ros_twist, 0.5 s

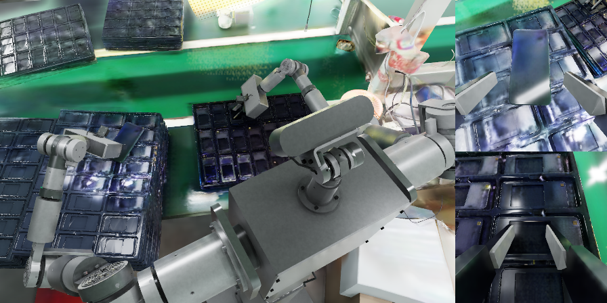R 619 -171 53, 19 58 -79, 94 -33 -1, 38. L 582 319 221, 37 -44 -82, -76 -65 1, 80. Camera -147 253 1211, 46 -23 -86, -45 -89 0

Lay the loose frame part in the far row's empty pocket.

right_twist: {linear: {x: 0.003, y: 0.002, z: -0.010}, angular: {x: 0.00, y: 0.00, z: 0.00}}
right_gripper: {position: 0.022}
left_twist: {linear: {x: 0.000, y: 0.000, z: 0.000}, angular: {x: 0.00, y: 0.00, z: 0.00}}
left_gripper: {position: 0.080}
